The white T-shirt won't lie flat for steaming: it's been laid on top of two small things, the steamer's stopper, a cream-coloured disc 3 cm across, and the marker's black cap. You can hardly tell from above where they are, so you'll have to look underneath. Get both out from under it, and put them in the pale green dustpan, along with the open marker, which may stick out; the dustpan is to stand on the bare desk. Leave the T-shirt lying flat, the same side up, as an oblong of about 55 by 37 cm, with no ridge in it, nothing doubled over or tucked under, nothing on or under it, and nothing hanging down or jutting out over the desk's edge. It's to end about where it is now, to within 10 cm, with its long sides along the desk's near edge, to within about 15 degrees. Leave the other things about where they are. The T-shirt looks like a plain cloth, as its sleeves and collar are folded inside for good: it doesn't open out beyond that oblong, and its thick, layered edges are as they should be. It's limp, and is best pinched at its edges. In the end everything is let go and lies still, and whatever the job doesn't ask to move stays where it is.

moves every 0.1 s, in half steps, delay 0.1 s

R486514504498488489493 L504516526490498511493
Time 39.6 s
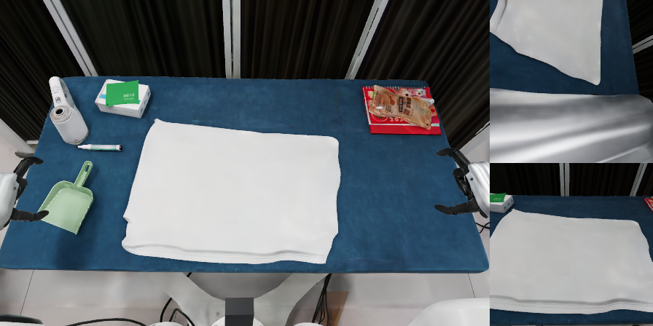C561 R603655327438568539497448585100e620586250 L396662325542573553497442582097e381596251

R473528509498478478493 L507530551481494523493
R476524507498482485500 L513518541486498515500
R475524505496482486500 L515518540487498513493
R472532507497478479500 L507530554478494522493
R475524505498482485500 L516518542487498513500
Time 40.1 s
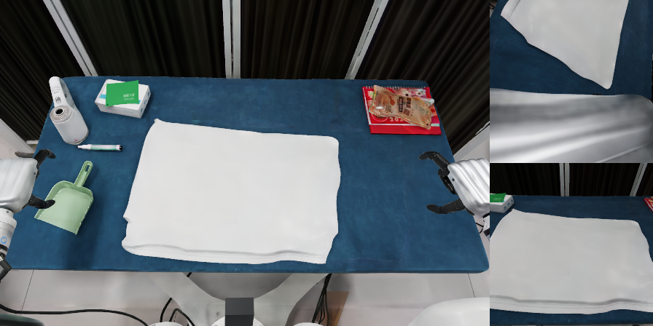C561 R598661329445579528474452584096e619587254 L397670337523588541503457590085e382593259

R475524505498482485492 L517516544487498513493
R470532508498478478492 L508530553479494524493
R474524506498482485500 L518516543487498513500
R475524505498482485500 L520520542486498511494
R472532507497476479500 L510532552480494521493
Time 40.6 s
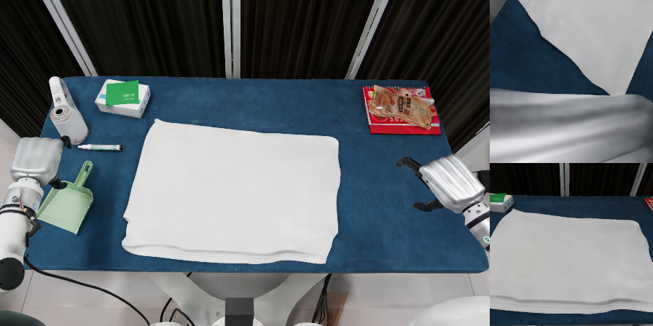C561 R592667331454587519455459579087e618588259 L397675346507595529505471595075e386592271

R475522505498482485500 L521518543488498512500
R478524506498482485492 L519520544487496513494
R472532507497478479492 L508532553479494524493
R475524505498484485500 L520518546488498514500
R475524505498482485496 L518520545488498514494
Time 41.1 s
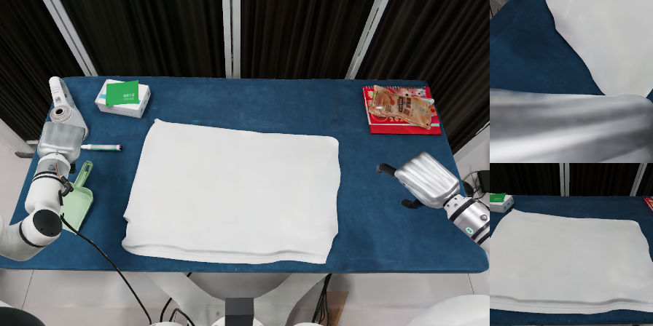C561 R586673333466593511436468570079e617588265 L401681358490598515505485599063e394593285

R469532507497476479500 L508532553480494521493
R476522507498482485500 L518520545487498513500
R478522506498484485500 L518526543492498510500
R475530505497480479500 L507540547489496513500
R473524505498482485500 L515534540491498508500
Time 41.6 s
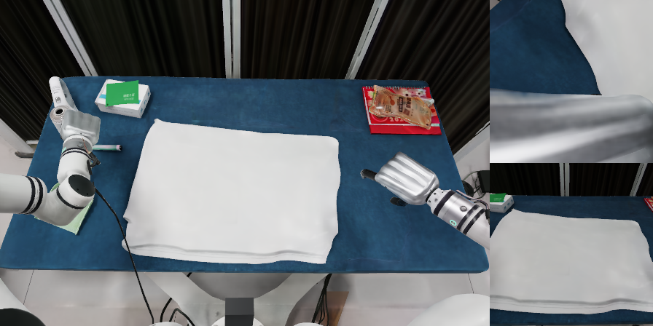C561 R580680335481598504421482559075e614588272 L402689369475597502502499600056e405597296

R474524504498482485492 L512538539
R475528505498480480492 L507550543
R475524508497482483500 L510550536
R469530507497482483500 L507526519
R463538508499480482500 L503506505
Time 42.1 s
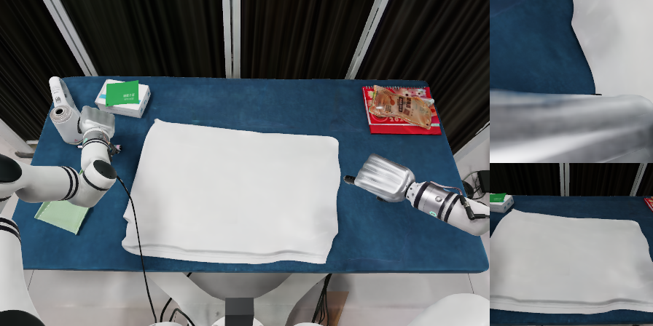C561 R575686337495600501411495546066e611587278 L404699378474597500502501600055e413605300

R470528504498486489500 L501500502
R477522504498494497500
R480522505
R477522504
R481516507
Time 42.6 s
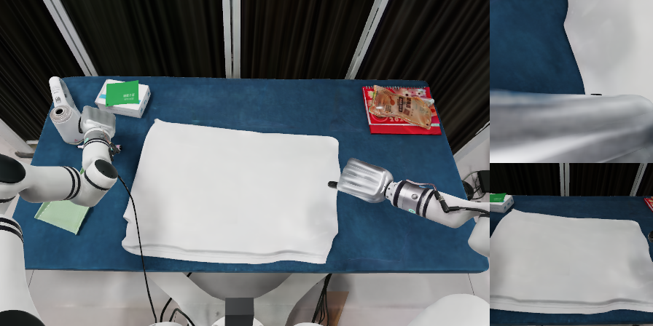C561 R568692338500600500408500540066e608590283 L404698378474597500502500600055e414606300

R485514506
R487510505
R489510504
R487510505
R487510505
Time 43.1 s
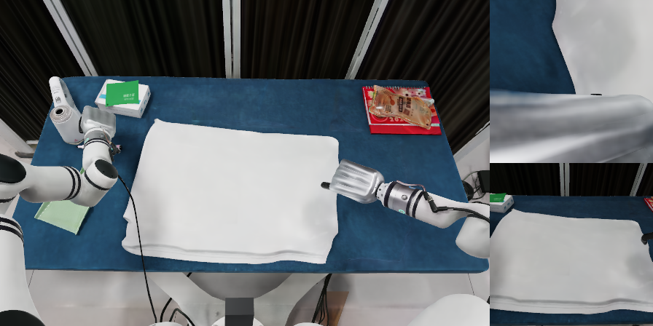C561 R565695339500600500408500540066e607593284 L404699378474597500502500600055e414606300

R490508503
R495504503
R499500503
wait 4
L500506500
L500512500
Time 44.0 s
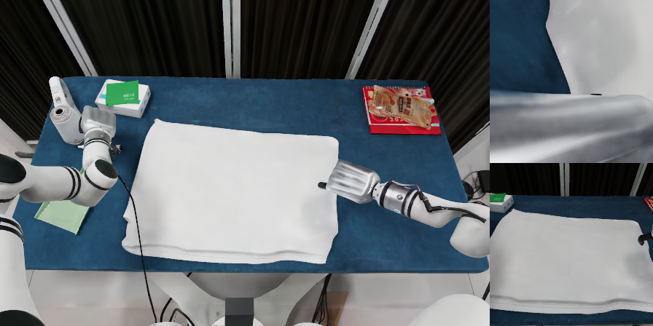C561 R564696340500600500408500540066e607595284 L404699378474597500502500600055e414606300

L499512498
L496512498
L496514498
L496514498
L498514497
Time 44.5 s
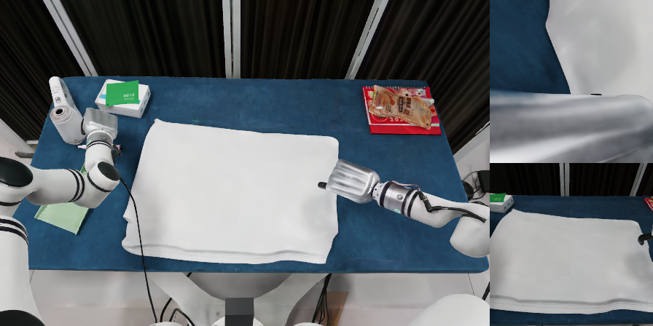C561 R564696340500600500408500540066e607595284 L404702378474597500502500600055e416609300

L496514498
L496514498
L496510498
L496506498
L498508497
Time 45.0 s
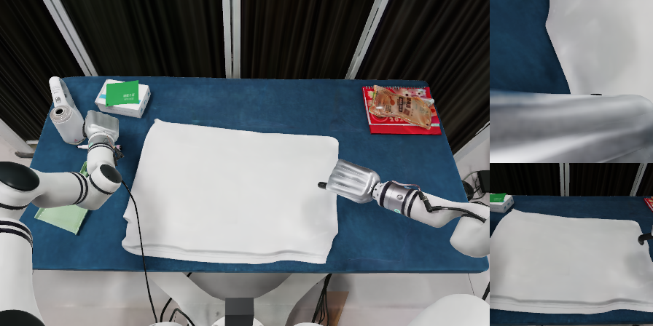C561 R564696340500600500408500540066e607594284 L404704378474597500502500600055e417611299

L496508498
L496508498
L496506498
L498508497
L498508497
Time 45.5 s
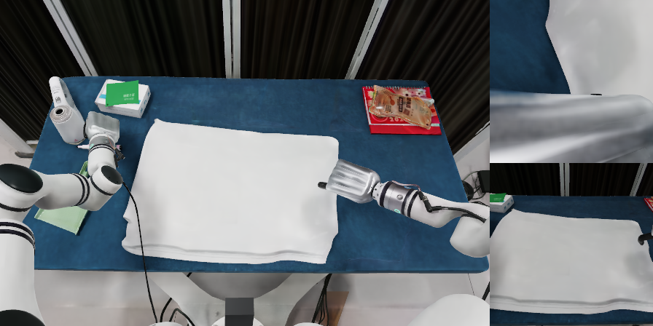C561 R564696340500600500408500540066e607594284 L404705378474597500502500600055e417612299

L496508498
L500500500
L500500500500500500500
hold
hold
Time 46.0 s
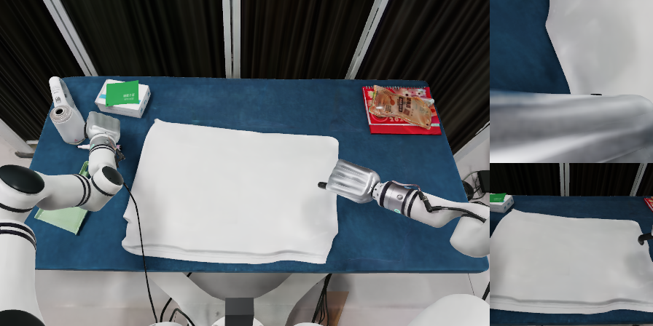C561 R564696340500600500408500540066e607594284 L404705379474597501502500600055e417613299

L499500498500500500474
L499500498500500500474
L499502498500500500484
L497502499500500500495
L497504499500500500480
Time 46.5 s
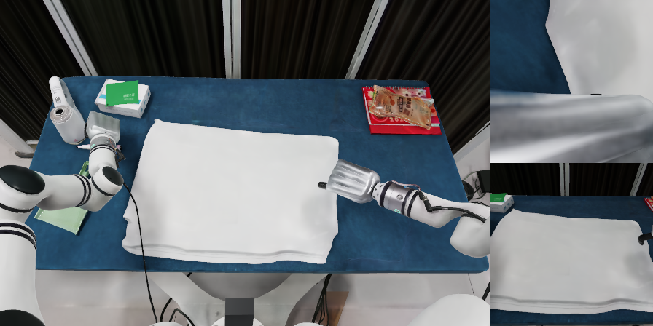C561 R564696340500600500408500540066e607595284 L404705379474597501502500600021e418613299

L500504500500500500483
L500504500500500500493
L502504499500500500493
L501504497499500498493
L502504496
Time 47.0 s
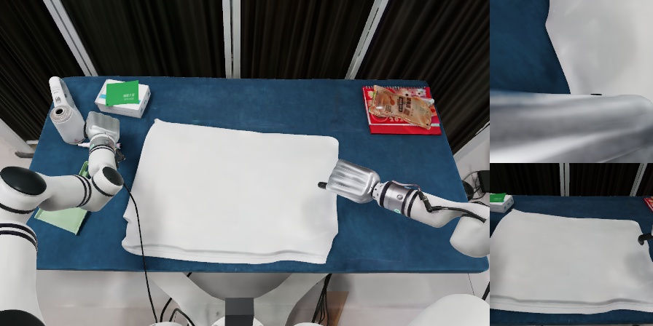C561 R564696340500600500408500540065e607595284 L404706379474597502502499600013e418614299

L502504496
L501504497
L502504499
L502502499
L502502496
L502504496
L501504497
hold
R498510501 L500474493
R498520501 L498444489
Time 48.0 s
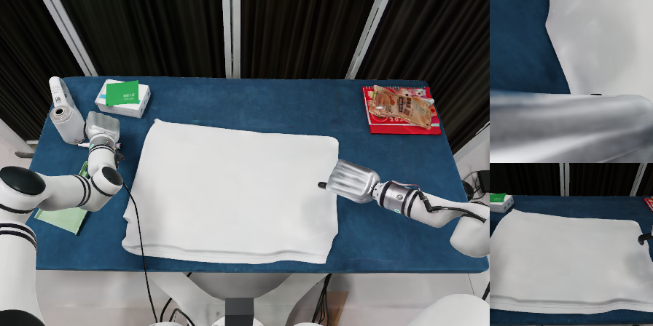C561 R564697340500600500408500540065e606596284 L405705378475597500503501600013e416611299

R498526501 L492420495
R500530500 L487418487504494502493
R499532498500498500500 L487426470504488502493
R501524497 L489448478504490502493
R501520497 L487468470502480503493
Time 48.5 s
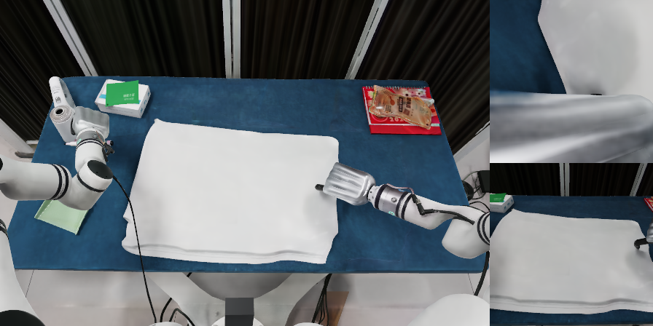C561 R564703341499600500408499540065e605601285 L402690371475597499497500600013e411599300

R501520497 L484480454501468502493
R500516496499500498476 L483486440503464501493
R500508496499500498476 L484490438501466502493
R502504496499500498493 L490494464501480502493
R501504497498500501480 L488492465503478501493
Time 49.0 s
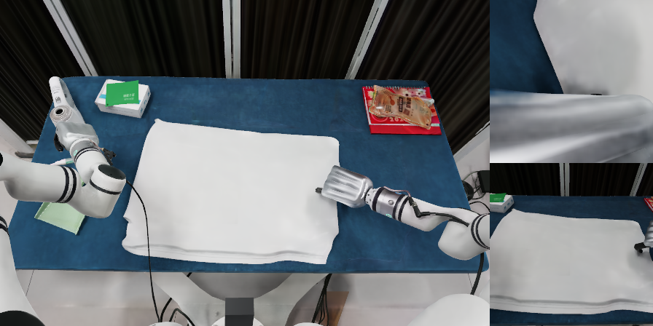C561 R564705341500600500408500539039e604604285 L398689357476597491470501596013e411598300

R501506497500500500479 L483490447503470501493
R501506497500498500494 L486494462501478502493
R501508497500500500486 L486494462501478502493
R502508499499500498485 L482492446501468502493
R501506497 L485494460499478503493
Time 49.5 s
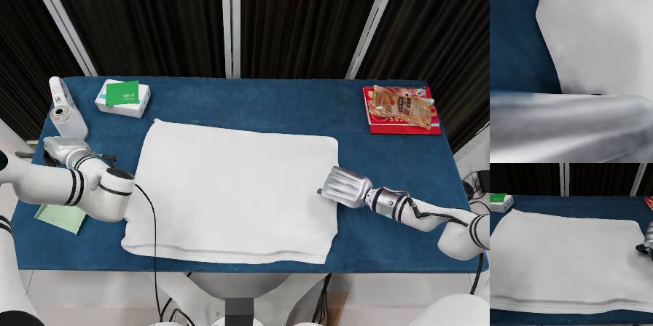C561 R564707341500600500408500539009e603605285 L395688345479597486448501586013e412601300

L489502467501484502493
L485506460501482502493
L483508456499484503493
L487510470501492502493
L489514478
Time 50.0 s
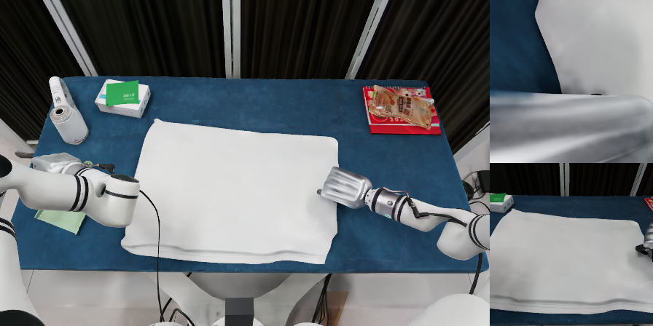C561 R564707341500600500408500539009e603605285 L393690337481597483439502579013e412604300

L489514481
L492508486
L493506488
L493504492
L492504491
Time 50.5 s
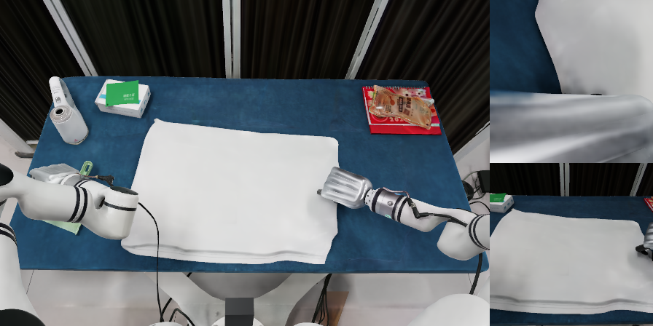C561 R564707341500600500408500539009e603605285 L392695332481597483438502579013e411607298

L491502493
L493504492
L493500497
L496496500
L496492505
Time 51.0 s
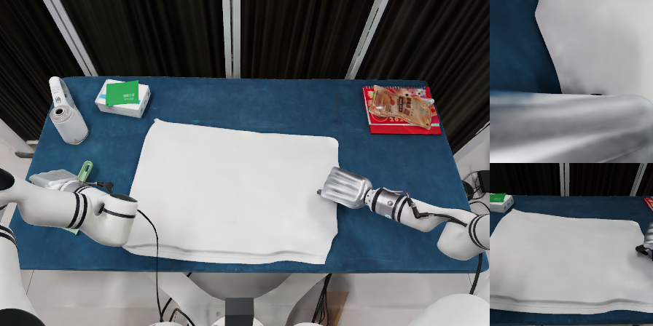C561 R564707341500600500408500539009e603605285 L391697330481597483438502579013e411608297

L496492505
L496492505
L496492505
L496494505
L498496504
hold
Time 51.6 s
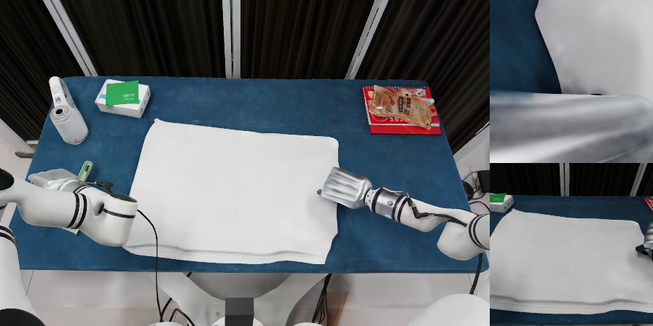C561 R564707341500600500408500539009e604605285 L391696330480597483438501579013e411609297

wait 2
R500488500 L499514503
R500476500 L499528503
R499450503509498499496 L502536499
R498430504517496497496 L500536496500500500493
R497444502513498499496 L499526498
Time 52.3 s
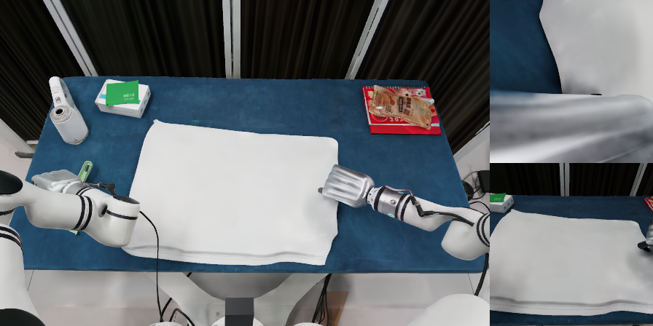C561 R563699340502600505407500537009e606599284 L390701331480597484438500579013e412612296

R485448502509498499496 L500520496
R472442503508498498496 L498514497
R465434504509496499496 L500516496
R458438504507494500496 L501512497498500501521
R454442504508492498496 L502506496498500501521
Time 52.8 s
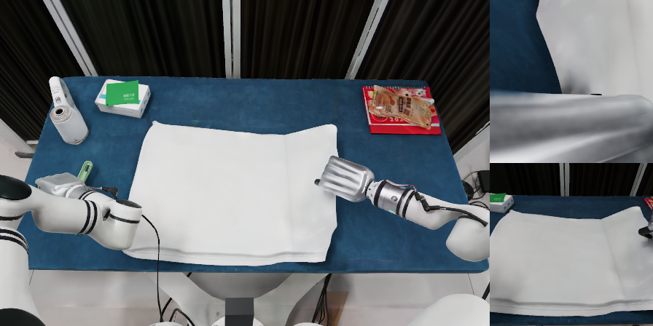C561 R557685340503599512406498534009e608588282 L390704331479597484438500579013e414615296

R449442505509492499496 L501504497500500500512
R442452504507492500496 L501502497
R436462506506490499496 L501504497
R433466505506488499496 L500504496
R432482503504486500496 L501472497
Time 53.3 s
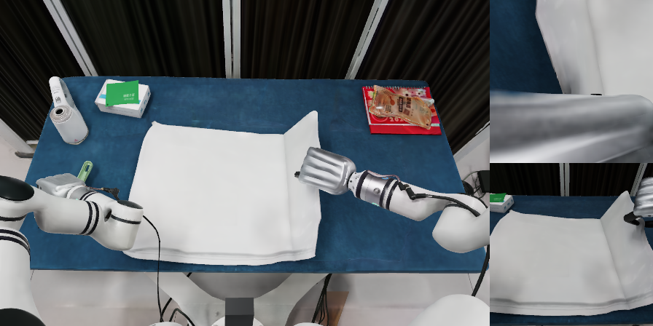C561 R542675341503598519403498525009e607583284 L390704331479596484439499579021e413614296

R429496502502486499496 L502442499
R425502503500486500496 L499422503
R452498501498492501496 L501450502
R453508503498492501497 L510468506500508500505
R441518503497490499497 L519472505499514498505
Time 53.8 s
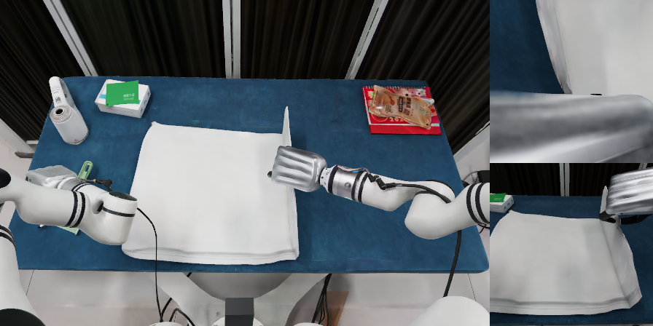C561 R529675341502598519401499517009e602585290 L391693331479596484439500579022e410607297

R426520500496486500497 L521466508500518500500
R436532501493488500497 L521474508501522502505
R441544503493488500497 L523486507500526500500
R444550500493490500497 L521492504500526500500
R452554498493490500497 L522496506500526500505
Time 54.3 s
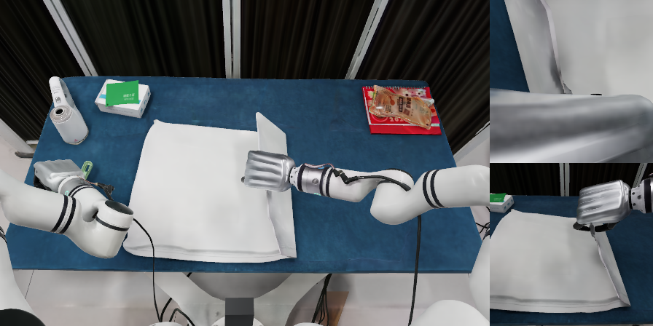C561 R512685342501599513400500506009e590592299 L397687333476597489457500590025e408602297

R457558498490490499497 L525500504498526501505
R462558499490492499497 L525500504500524500500
R465558500488492500497 L532500507499530498505
R471564499485494502497 L537498508499536498500
R483546499493494500497 L539500507498538501505
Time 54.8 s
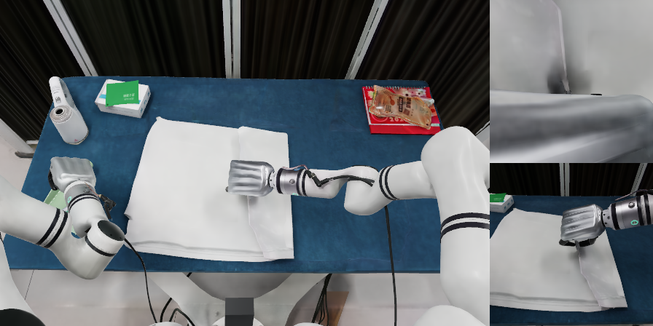C561 R504700342500600500400500502009e578601304 L405687335475597496482500598028e407600297

R491528496 L537500508498540501505
R496508498501498502540 L540500509498540501506
R498502497501498502540 L538498510500538500505
R499498498500500500527 L540500509500538500505
R500500500500500500508 L537500508498540501505
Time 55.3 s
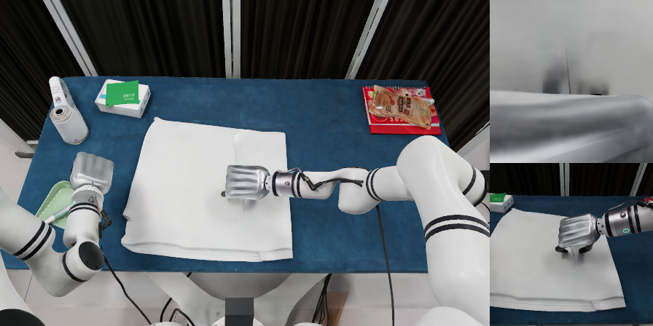C561 R503704342500600500400500500036e573605305 L414687337474597504514500599031e406597297

R498498501500500500505 L537500508498540501506
R498496501 L537498511500538500505
L537498511500538500506
L537498511499538503505
L535498512499538503506
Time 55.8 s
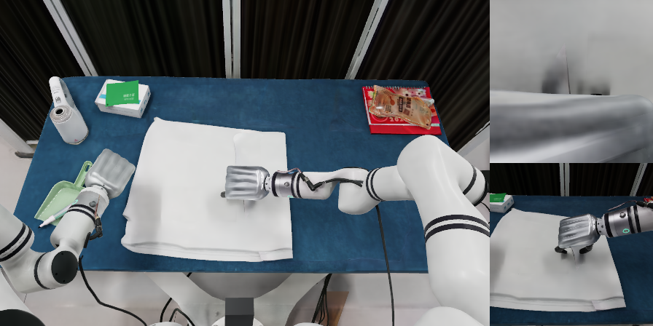C561 R503703342500600500400500500039e573605305 L426687340478597512550500587035e406592297

L536498514501540502505
L533498513501540502506
L535500512501538502505
L534498515501538502506
L536498514499540503505
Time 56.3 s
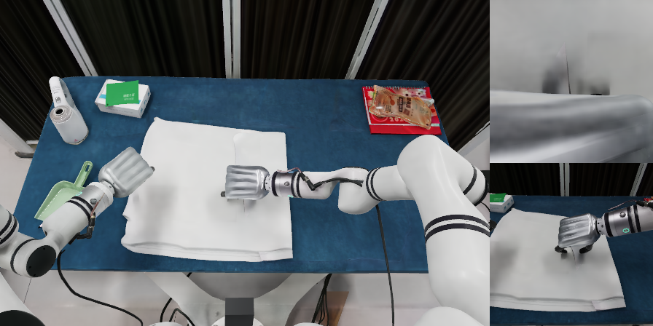C561 R503703342500600500400500500039e574605305 L437687342485597519577499564039e407587298

L532498514502536503506
L526498512502530503505
L521500508501524502500
L513500506501514502500
L509500504501512502505
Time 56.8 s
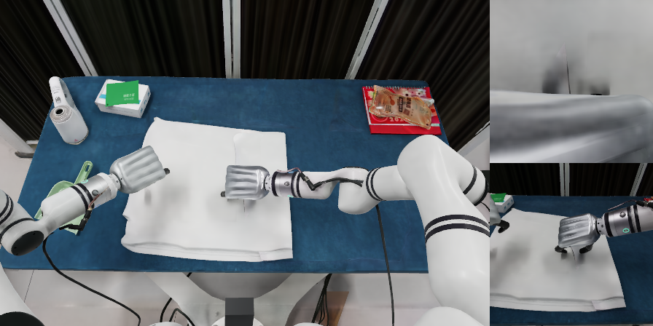C561 R503703342500600500400500500039e574605305 L443686344488597523590500545041e409585300

L514500503500514500505
L515500505500514500500
L513500506501514502500
L514502503501514502500
L512502505500512500500
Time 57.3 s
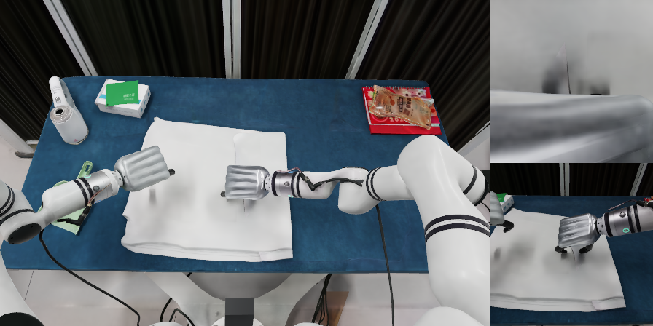C561 R503703342500600500400500500039e574605305 L446686345491597524594500534043e411585301

L507500503500506500500
hold
hold
hold
hold
L471506499500500500514
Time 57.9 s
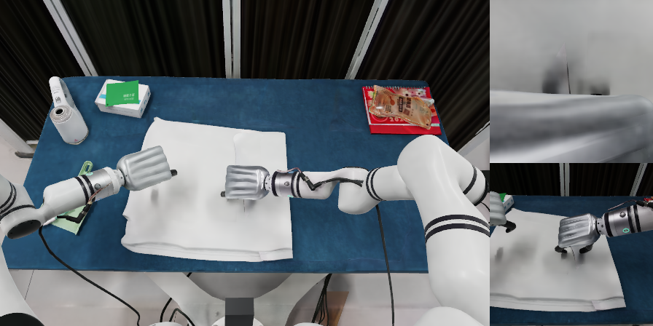C561 R503703342500600500400500500039e574605305 L447686345492597524595500531043e411587301

L441512498500498500514
L425518498499496503508
L441534498
L452548498
L465548495
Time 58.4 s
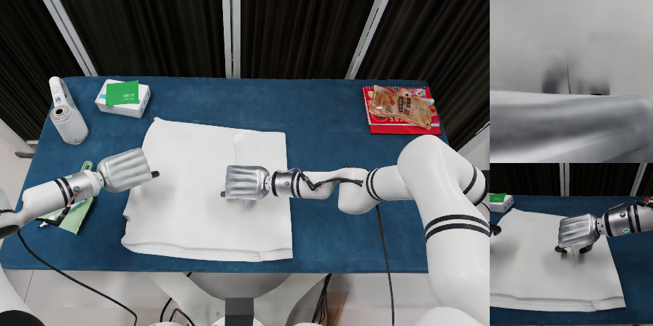C561 R503703342500600500400500500039e574605305 L433692345491597524594501533053e407592298

L482540497
L496538498
L501526497
R500498500500498500518 L501522497
R500496500500498500518 L500522500
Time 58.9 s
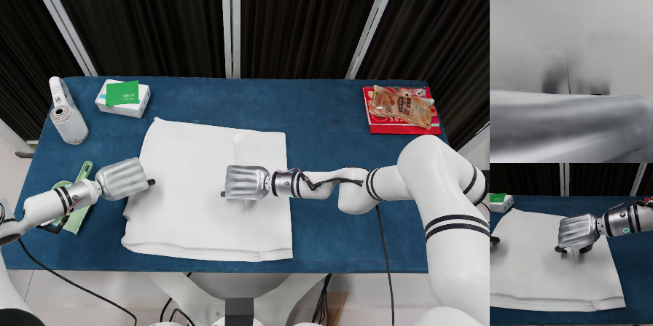C561 R502703342500600500400500500046e573605305 L431700345491597524595501532053e406602296

R501496502500496500511 L501524497
L499518498
R500506500 L499516498
R501514497 L499516498
R500514496 L499514498
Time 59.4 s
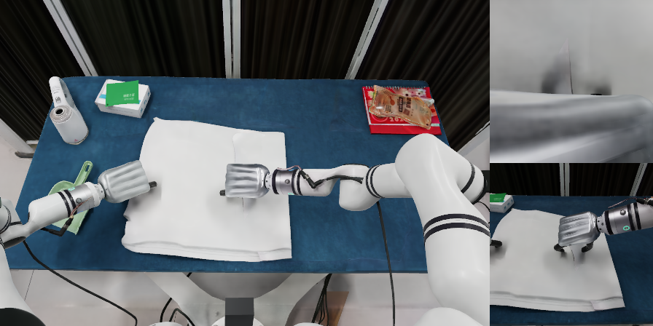C561 R502703343500600500400500498053e573605305 L431704346491597525595500532053e406606295

R501512495500500500481 L498512497500500500481
R501508497500500500481 L499512494498500501481
R501508497498500501469 L498514492498500501470
R499508498498500501480 L496514493498500501480
R500510496500498500479 L497514495498500501479
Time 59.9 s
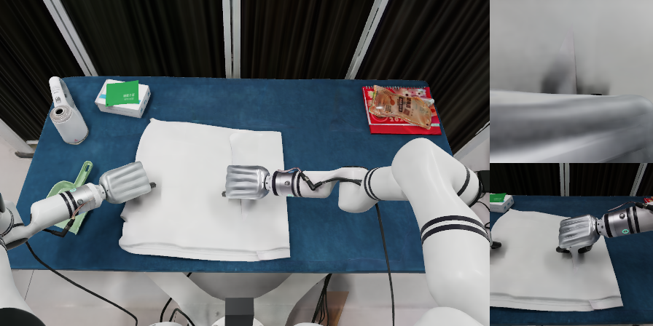C561 R502705343500600500400500499016e572607305 L431706346492596525595500532017e407608294

R500510496499500498486 L498512497498500501486
R501508495 L498508497
R500504496 L498506497
R500502496 L496504498
R500502496 L496504498
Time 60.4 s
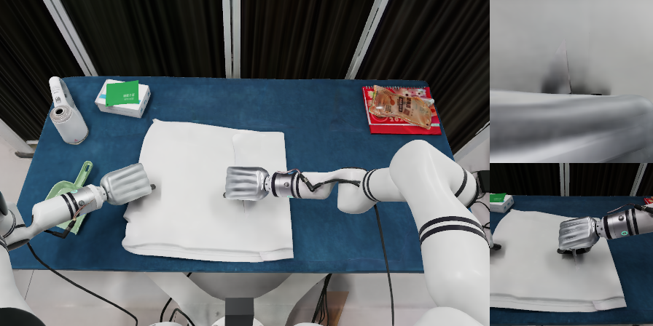C561 R503706342500600500400500499009e572607304 L432706345492596525595500532010e407609294

L496504498
L496504498
L496504498
L496504498
hold
